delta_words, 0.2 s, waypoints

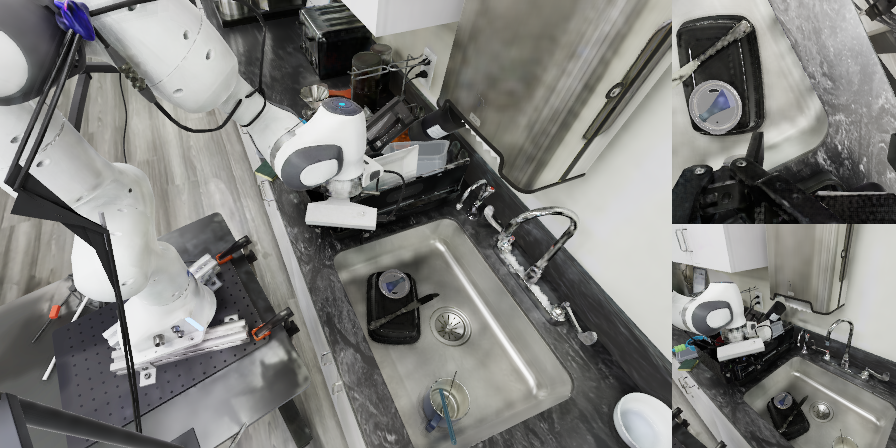R 15 701 480, 2 99 -12, -99 4 14, 88. Camera 841, 0 80 60, 100 0 0

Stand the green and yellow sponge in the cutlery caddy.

R left 39 up 27 away 13 tipnear 8 ccw 9 tipright 3 close 1
